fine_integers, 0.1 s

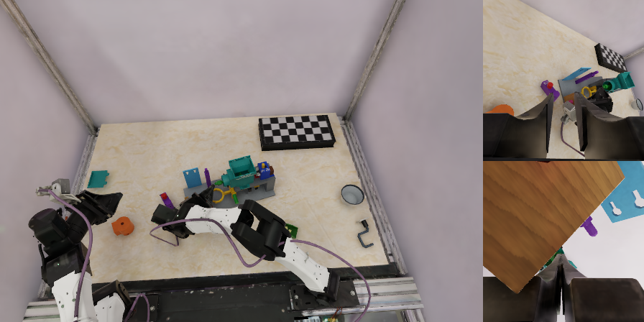R 348 37 119, 87 -30 -40, 50 61 62, 0. L 267 307 252, 95 -24 -21, -7 -81 58, 32. Camera -131 -43 983, 56 -3 -83, -6 -100 0
34848,3726,11892,10189,17071,2632,0,26669,30719,25185,20623,4093,15287,3187

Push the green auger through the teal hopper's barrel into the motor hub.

35187,3522,12128,10309,16712,2965,0,26639,30713,25163,20633,4088,15295,3088
